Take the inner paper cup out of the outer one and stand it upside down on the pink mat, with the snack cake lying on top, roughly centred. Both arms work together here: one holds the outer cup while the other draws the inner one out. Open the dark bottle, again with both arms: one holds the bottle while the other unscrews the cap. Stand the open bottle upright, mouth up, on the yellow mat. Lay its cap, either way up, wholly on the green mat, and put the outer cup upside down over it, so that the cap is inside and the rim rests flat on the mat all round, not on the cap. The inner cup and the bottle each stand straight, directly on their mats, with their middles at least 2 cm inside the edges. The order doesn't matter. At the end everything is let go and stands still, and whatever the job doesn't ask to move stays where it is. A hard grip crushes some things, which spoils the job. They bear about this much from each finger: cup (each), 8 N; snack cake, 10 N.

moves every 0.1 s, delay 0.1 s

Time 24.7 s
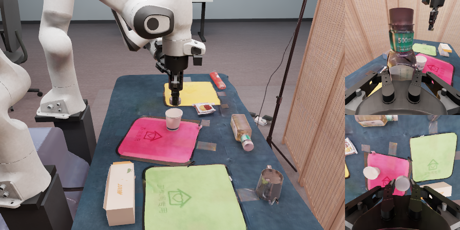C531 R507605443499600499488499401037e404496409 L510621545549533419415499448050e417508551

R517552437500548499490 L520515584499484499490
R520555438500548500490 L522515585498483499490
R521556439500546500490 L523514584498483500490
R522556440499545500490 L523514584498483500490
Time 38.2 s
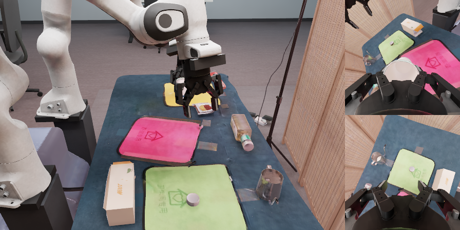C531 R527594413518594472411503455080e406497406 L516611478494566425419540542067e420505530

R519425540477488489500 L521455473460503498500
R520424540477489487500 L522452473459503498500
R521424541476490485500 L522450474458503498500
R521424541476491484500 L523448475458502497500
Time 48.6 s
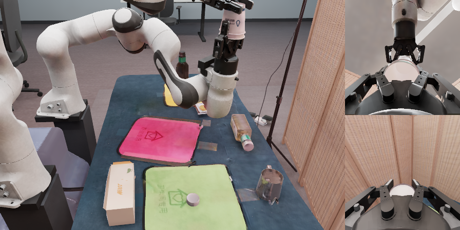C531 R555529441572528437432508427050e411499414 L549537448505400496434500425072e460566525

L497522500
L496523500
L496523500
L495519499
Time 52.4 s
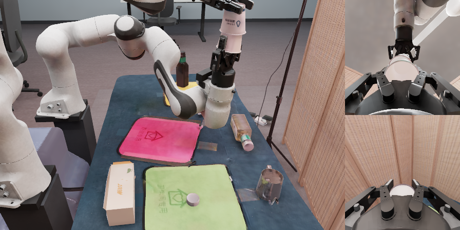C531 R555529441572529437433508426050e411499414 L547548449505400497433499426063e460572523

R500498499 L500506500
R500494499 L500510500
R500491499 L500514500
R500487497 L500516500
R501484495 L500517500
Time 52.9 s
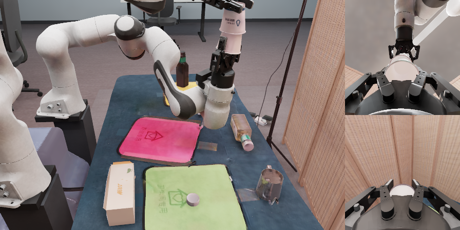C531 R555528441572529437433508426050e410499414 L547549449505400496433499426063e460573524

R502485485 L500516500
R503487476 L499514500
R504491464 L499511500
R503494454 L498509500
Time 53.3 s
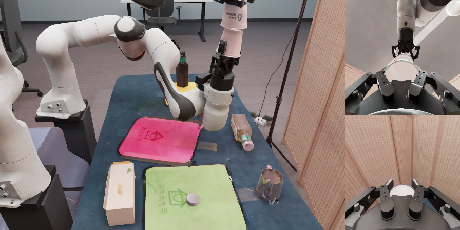C531 R556524437572529437433508426050e409498413 L548551449507400496433498426063e460573524

R500502445 L498507500
R495507440 L498507500
R488520442 L498507500
R481530445 L498507501e499504489
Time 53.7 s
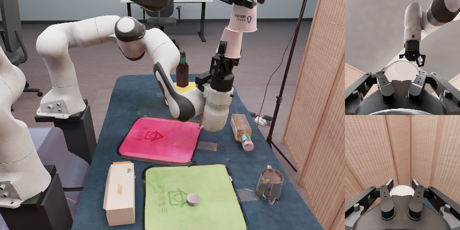C531 R558524422572529437433508427050e405497410 L548552449507400496433499426063e460574524

R474547454498501499500 L499505500e499503489
R469559460498502497500 L501502499
R467568467498502496500 L504498499
R467572472498501496500 L505496500
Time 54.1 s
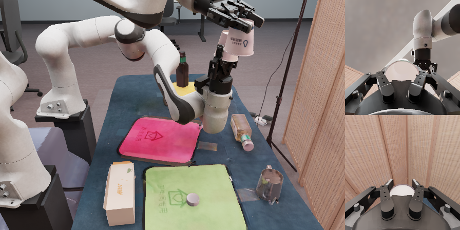C531 R553537407570530436431506428050e400495407 L546554449504400495433501426063e460575523

R467574473499501496500 L504497501
R468575472499501496500 L503499501
R469576472499501496500 L501501502
R471576472499501496500 L501501502
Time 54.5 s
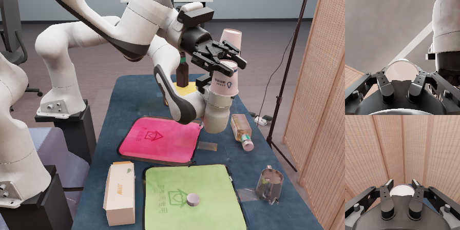C531 R544561399569528434430505429050e398495407 L547553449504400497433499426063e460575521

R473577473499501496500 L500501501
R477579474499501496500
R481578476498502496500
R485578478498502497500
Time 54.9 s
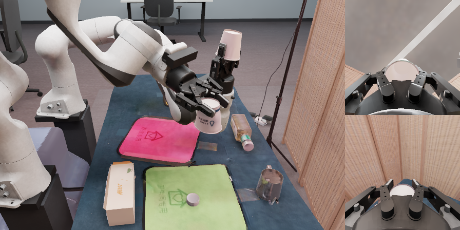C531 R534584391568527432429506430050e401496406 L547553449505400497433499426063e460575521

R488578480499501496500
R489578482499501496500
R492570484499500496500
R495562486499500496500
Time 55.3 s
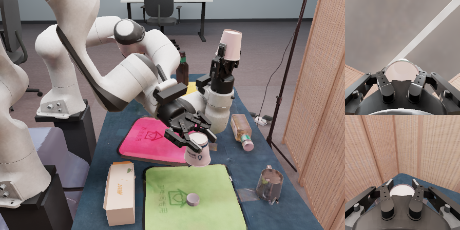C531 R527607384567527430427505432050e413499406 L547553449505400497433499426063e460575521

R500544491499499496500
R503530494499499496500
R506515498499498495500
R509505500500498495500
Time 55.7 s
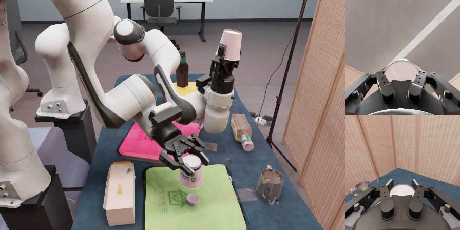C531 R523622381565527429426503433050e423503405 L547553449505400497433499426063e460575521

R510500502500498495500
R510499502500498495500
R510500502500498495500
R510500502500498495500
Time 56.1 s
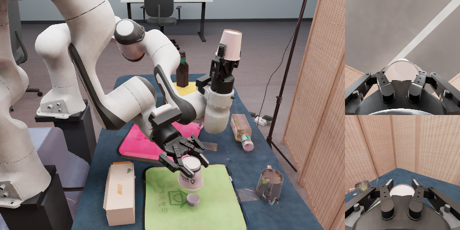C531 R524622381566526429426504433050e424504405 L547553449505400497433499426063e460575521

R508501501500499496500
R506503501
R504504501
R503503502
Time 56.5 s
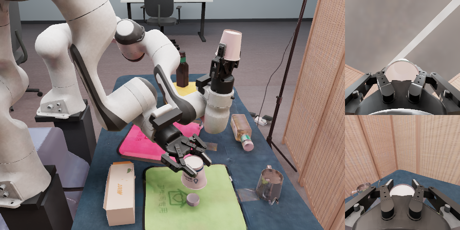C531 R525622381567524430427507432050e425504405 L547554449505400497433499426063e460575521

R501501502
hold
hold
R499498499
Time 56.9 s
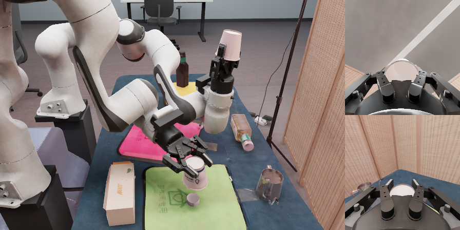C531 R526623381567524430427507432050e426505406 L547553449505400497433499426063e460575521

R499498499
R499498499
R499498500
R499498500
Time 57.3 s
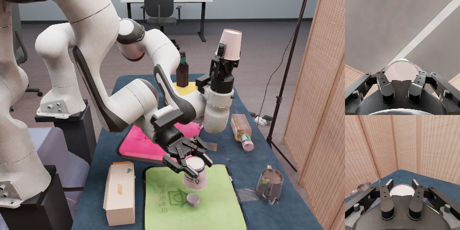C531 R526623381567524430427507432050e427505406 L547553449505400497433499426063e460574521

R499498500
R499498500
R499501500
R499503500
R499510500
R499516500
R498527500
R499536500
R500543500
R502546501
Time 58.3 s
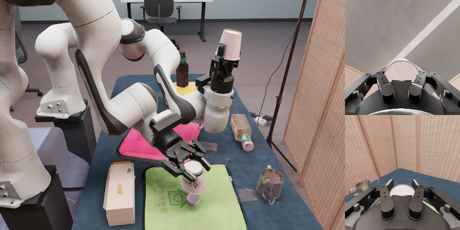C531 R525627381567524430427507432050e430507406 L547553449505400497433499426063e460574521

R504544501
R505540501
R506531501
R506524500
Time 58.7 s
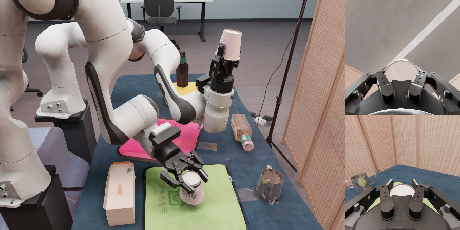C531 R524638381567524430427507432050e438513406 L547553449505400497433499426063e460574521

R505516500
R504512500
R503508501
R503507501
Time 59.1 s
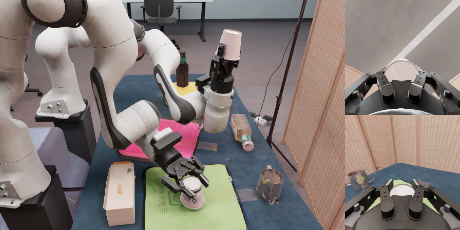C531 R525642381567524430426507433050e441516406 L547553449505400497433499426063e460574521

R502507501
R502507501
R502507501
R502507501
R502506501499499500529
R502505500500499500529
R501503500500500500528
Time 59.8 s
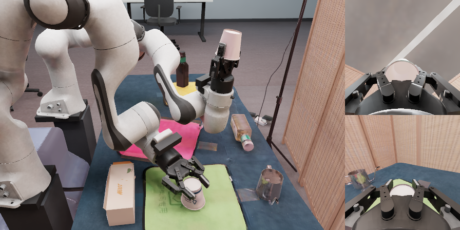C531 R525644381567524430427507432058e442517407 L547553449505400497433499426063e460574521

R501500500500500500516
R500498500
R500498500
R499498500
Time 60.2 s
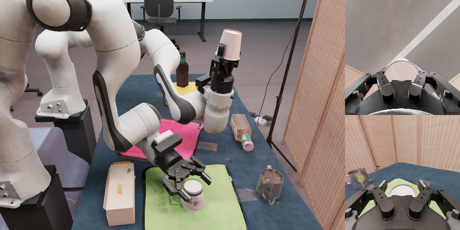C531 R526645381568524430427507432080e443518407 L547553449505400497433499426063e460574521

R499498500
R499498500
R499498500
R499498500
R499498500
R499496500
R499493500
R499485500
R499476500
R498462502
R496451504
R492441509500500503500
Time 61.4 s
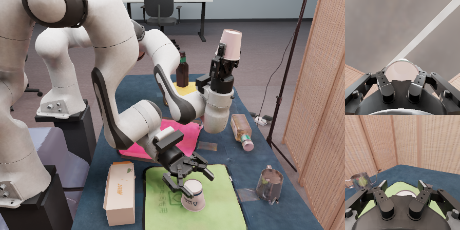C531 R528639381568522430428508432080e440515407 L547553449505400497433499426063e460574521

R488434513500500504500
R486425521501500504500
R484419527501500504500
R484415531500499504500
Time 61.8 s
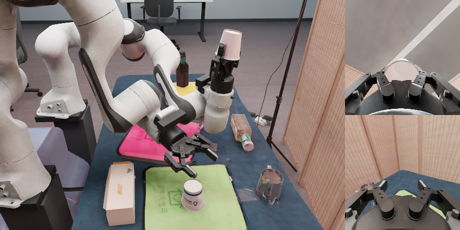C531 R529621385568522430428508431080e427506407 L547553449505400497433499426063e460574521

R485413533500499504500
R487417533500499504500
R489422532500499504500
R494425534500498505500
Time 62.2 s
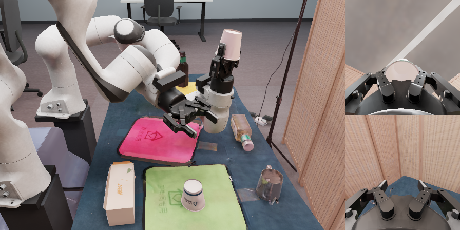C531 R528595395569522431428507431080e407497408 L547553449505400497433499426063e460574521

R499426537500498505500
R506425541501498505500
R512424544501498504500
R516428545501498505500
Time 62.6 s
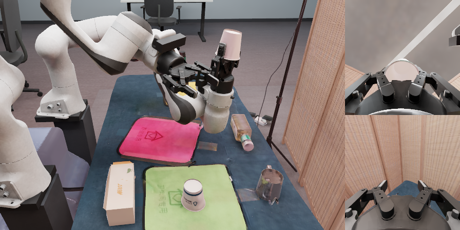C531 R529568408569523432429506430080e393494408 L547553449505400497433499426063e460574521

R518433544500498505500
R521435545500498505500
R524436547500499505500
R531444550500499505500
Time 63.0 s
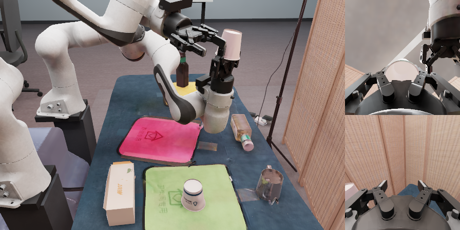C531 R534548419571524434431505428080e390494409 L547553449505400497433499426063e460574521

R539454552500499506500
R543476552500499506500
R544494551500499507500
R533516551500500507500
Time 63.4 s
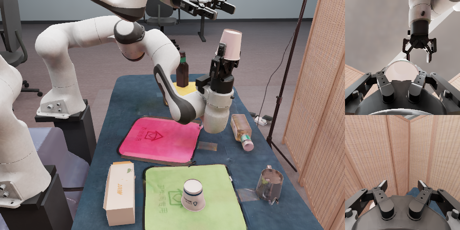C531 R542531433573523435433504426080e397495411 L547553449505400497433499426063e460574521

R522529551501500506500
R505534547500500505500
R492532541500500504500
R487523529
